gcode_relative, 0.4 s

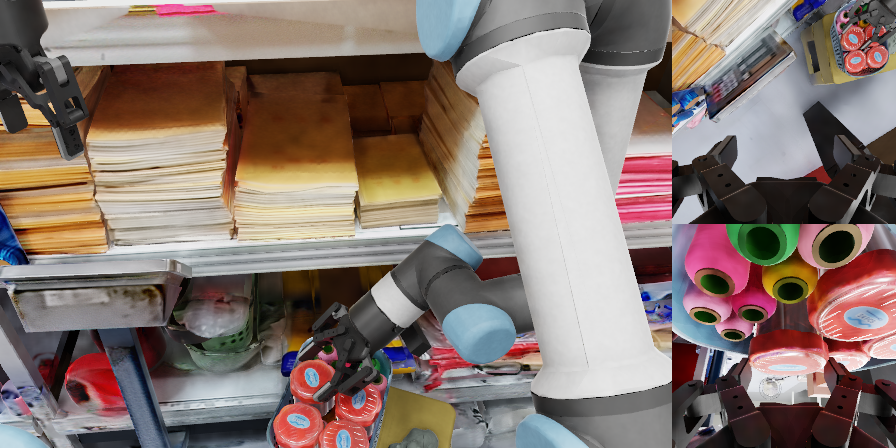R 305 49 -105, -15 73 -67, -98 -21 0, 64. L 333 312 315, -1 1 -100, -66 -75 0, 85. Camera -204 88 625, 75 -11 -65, -14 -99 0

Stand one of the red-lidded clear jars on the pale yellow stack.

T1 G91 G1 X14.7 Y-9.0 Z71.3 A0.5 B-0.4 C-9.6 S24.0
